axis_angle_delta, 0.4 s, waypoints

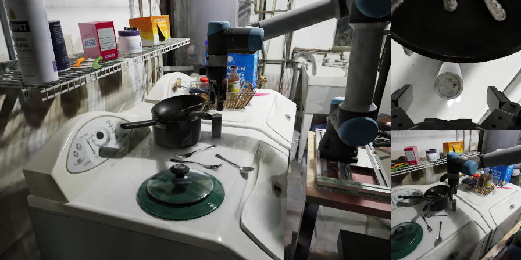R 476 200 124, 0 0 -100, 57 -82 0, 85. Camera 182 1233 467, 32 -87 -38, -94 -34 0

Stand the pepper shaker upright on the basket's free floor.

position: -0.2 0.0 -0.5; rotation: 0.09 0.87 0.48 0.4
